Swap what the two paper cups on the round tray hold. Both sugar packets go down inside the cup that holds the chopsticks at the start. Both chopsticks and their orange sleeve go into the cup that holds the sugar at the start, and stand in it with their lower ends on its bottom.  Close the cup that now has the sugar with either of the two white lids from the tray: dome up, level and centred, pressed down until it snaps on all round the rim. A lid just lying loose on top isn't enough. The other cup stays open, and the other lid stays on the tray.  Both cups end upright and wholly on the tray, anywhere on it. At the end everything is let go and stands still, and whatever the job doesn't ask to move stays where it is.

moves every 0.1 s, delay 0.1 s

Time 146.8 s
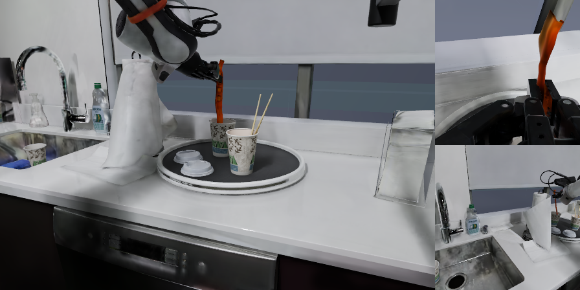C516 R503517486566541563573485433005e421441357

R505526509503501499494
R505523508503501499494
R504519507503501499494
R504517506503501499494
R504516506503501499494
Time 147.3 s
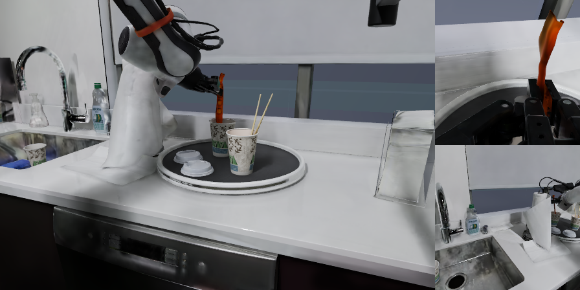C516 R503527486566541563573485433005e424444359

R504514506504501499494
R503512507504501498494
R503512507504501498494
R503511507503500499494
R503511507503500499494
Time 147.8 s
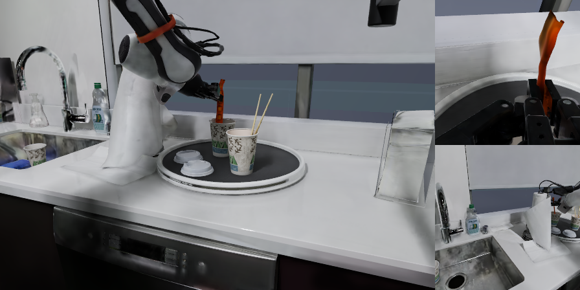C516 R503531486566541562573485433005e426445360

R504507507503500499494e503507507
R503505508504501499494e502506507
R503503508504501499494
R502502509503500498494
R502502509503500498494
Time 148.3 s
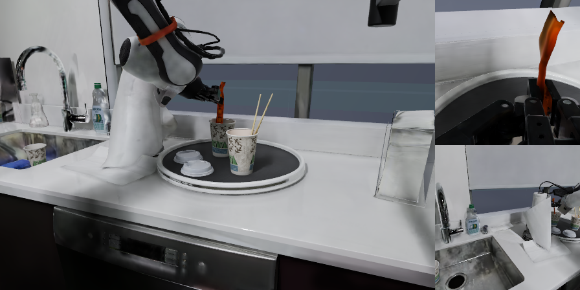C516 R503533485566542562573486433005e426445361

R502502509503500498494
R502502508503500498494
R502502507
R503501505
R503499504
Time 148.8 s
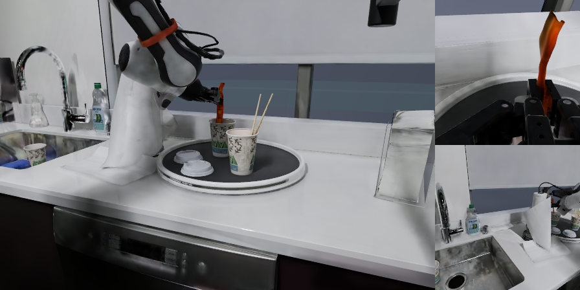C516 R503534487567539564572486433005e426446362

R503498502
R502498501
hold
hold
hold
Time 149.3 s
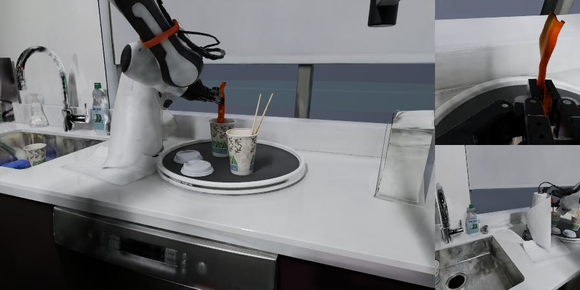C516 R504533488567538564572486432005e427447362

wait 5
R499501500499500501524
R499500500499500501524
R499500500499500501523
R500500499500500500514
R491494490500501500506
